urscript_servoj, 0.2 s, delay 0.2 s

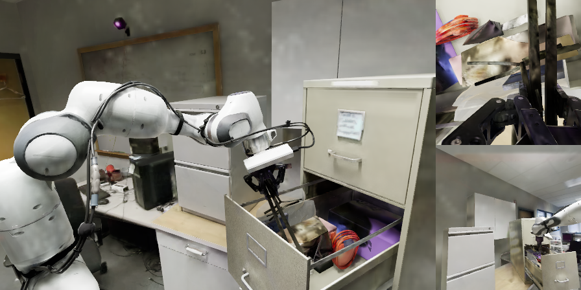R joints -12 -7 -14 -114 -8 123 -61, 523 -282 420, 21 -20 -96, -59 76 -28, 33. Camera -168 -547 789, 80 54 -26, 54 -84 -5
servoj([-0.2119, -0.1212, -0.2414, -1.9890, -0.1417, 2.1522, -1.0613])
rq_move(159)

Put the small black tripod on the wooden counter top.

servoj([-0.2019, -0.1805, -0.2169, -2.0323, -0.2174, 2.1731, -1.0860])
rq_move(255)
